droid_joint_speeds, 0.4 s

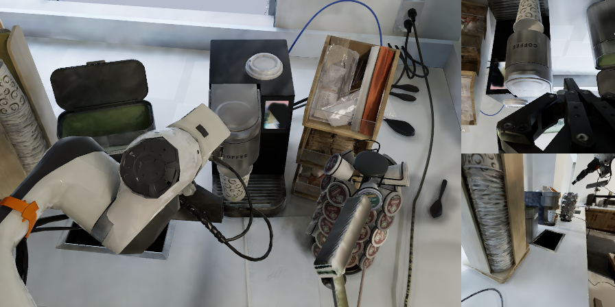R joints 5 -33 -32 -132 6 146 -35, 497 -263 390, 73 -1 -69, 0 100 -1, 0. Camera -86 -388 1039, 66 6 -75, 9 -100 0

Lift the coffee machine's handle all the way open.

[-0.12, 0.29, 0.13, -0.26, 0.02, 0.83, 0.36, 1.00]
